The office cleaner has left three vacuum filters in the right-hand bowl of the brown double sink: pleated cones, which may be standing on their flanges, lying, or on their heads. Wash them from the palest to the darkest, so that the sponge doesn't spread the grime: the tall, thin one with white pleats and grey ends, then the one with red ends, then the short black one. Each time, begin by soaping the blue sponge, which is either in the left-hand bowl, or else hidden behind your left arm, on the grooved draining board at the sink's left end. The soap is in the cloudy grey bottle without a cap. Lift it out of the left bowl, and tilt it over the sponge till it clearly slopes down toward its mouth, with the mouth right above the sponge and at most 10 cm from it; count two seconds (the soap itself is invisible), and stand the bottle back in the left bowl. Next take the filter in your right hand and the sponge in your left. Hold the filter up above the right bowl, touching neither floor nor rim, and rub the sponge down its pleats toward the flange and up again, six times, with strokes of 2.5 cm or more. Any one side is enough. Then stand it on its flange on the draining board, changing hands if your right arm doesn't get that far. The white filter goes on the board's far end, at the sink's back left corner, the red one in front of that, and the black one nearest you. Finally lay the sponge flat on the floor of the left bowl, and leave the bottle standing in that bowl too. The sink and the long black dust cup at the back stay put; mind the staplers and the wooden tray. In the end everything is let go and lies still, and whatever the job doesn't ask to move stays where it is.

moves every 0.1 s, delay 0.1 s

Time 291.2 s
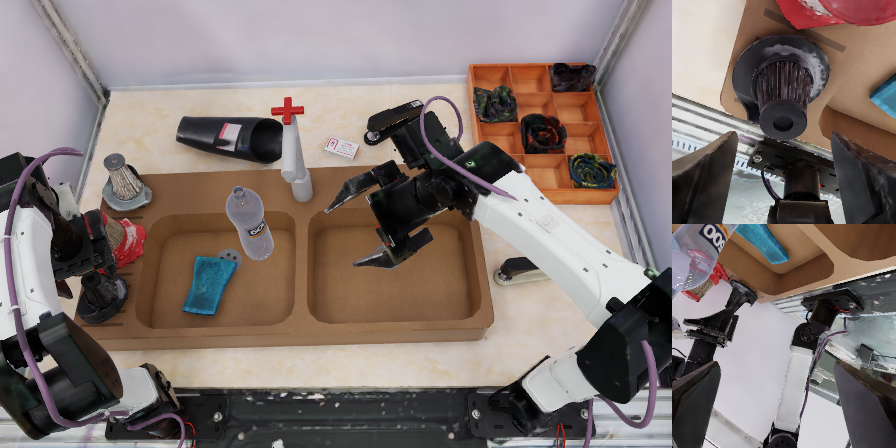C560 R489684350439579508546543422085 L383701343485598515591508541085

L500443502502500501500
L499463502
L501482498
L504498493497500498500
L504502494497500498500
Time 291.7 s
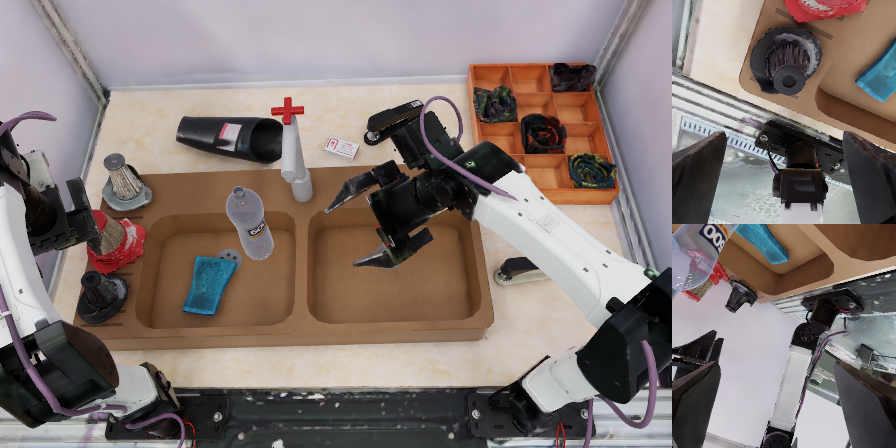C560 R489684350439579508546543422085 L383686345483597518591508541086

L503501497
L502501499
hold
hold
hold
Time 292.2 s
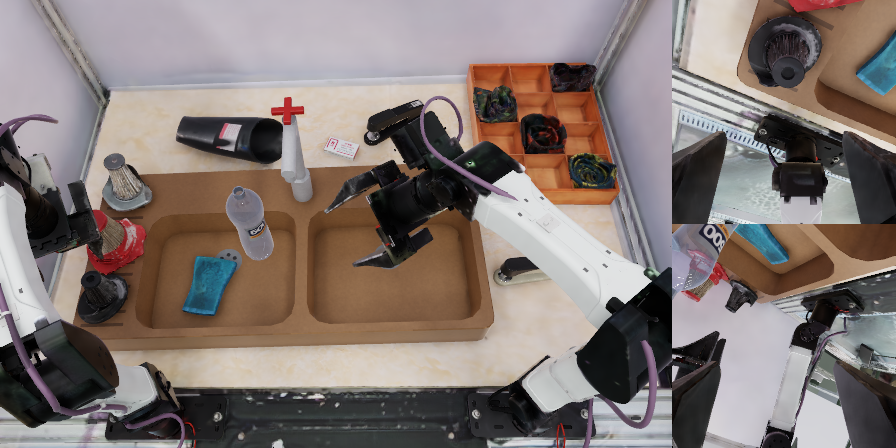C560 R489684350439579508546543422085 L383686344484597517591508541086

hold
hold
hold
hold
hold
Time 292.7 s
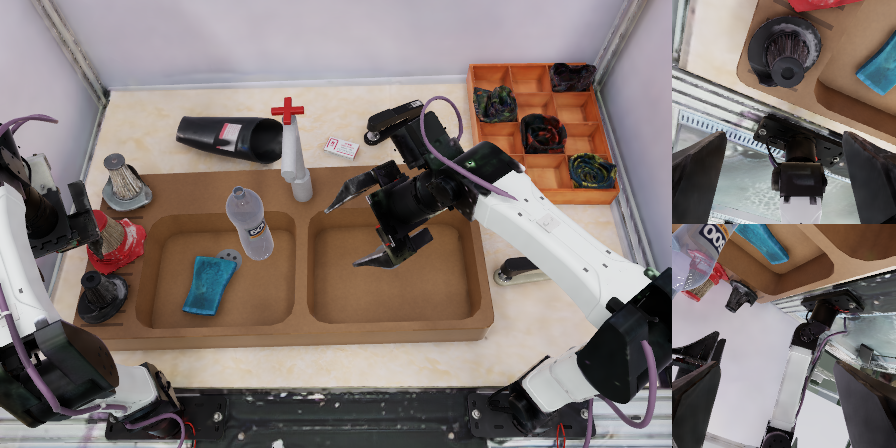C560 R489684350439579508546543422085 L383686344484597517591508541086

hold
hold
hold
hold
hold
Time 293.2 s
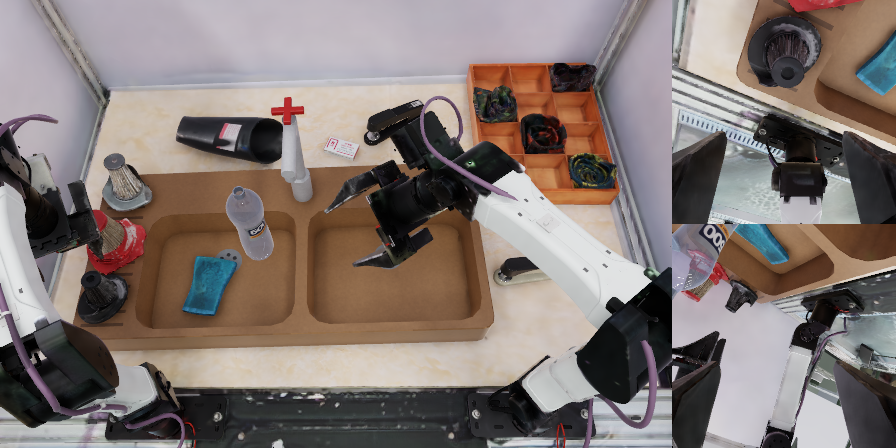C560 R489684350439579508546543422085 L383686344484597517591508541086

done
